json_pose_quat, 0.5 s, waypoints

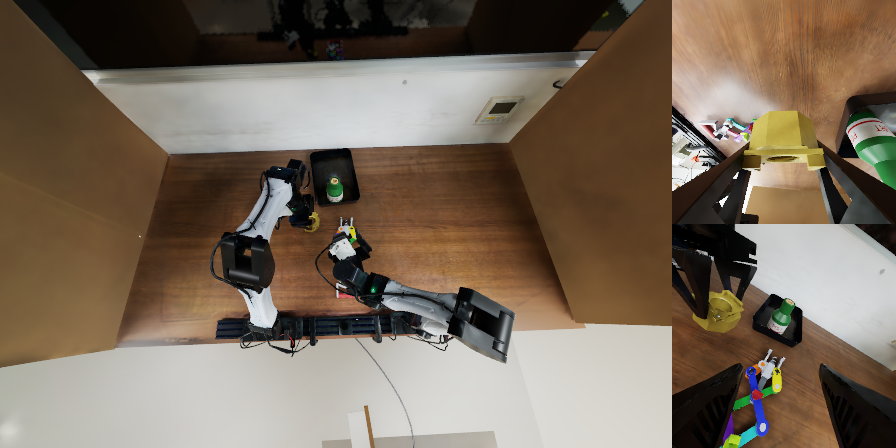R 273 -10 163, 95 9 -31, 22 -87 44, 78. L 350 113 134, -13 -26 -96, 99 -8 -11, 61. Camera 28 26 910, 37 0 -93, -4 -100 -1
{"right": {"position": [0.273, -0.010, 0.163], "rotation": [0.112, 0.777, 0.228, 0.577], "gripper": 0.078}, "left": {"position": [0.350, 0.113, 0.134], "rotation": [0.051, 0.722, 0.676, -0.136], "gripper": 0.061}}

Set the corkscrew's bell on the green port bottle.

{"right": {"position": [0.289, -0.028, 0.155], "rotation": [0.155, 0.749, 0.115, 0.634]}, "left": {"position": [0.364, 0.035, 0.157], "rotation": [0.164, 0.702, 0.647, -0.248], "gripper": 0.020}}
